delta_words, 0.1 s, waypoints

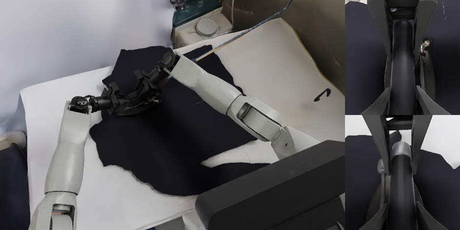R -154 890 463, -73 53 -44, -49 4 87, 32. L -206 885 433, 71 56 43, 51 0 -86, 31. Camera 992, 0 93 37, 100 0 0

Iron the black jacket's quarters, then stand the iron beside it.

R left 20 down 11 near 20 ccw 2 tipleft 1 close 32 L left 22 down 23 near 6 tipnear 2 ccw 1 tipleft 3 close 31
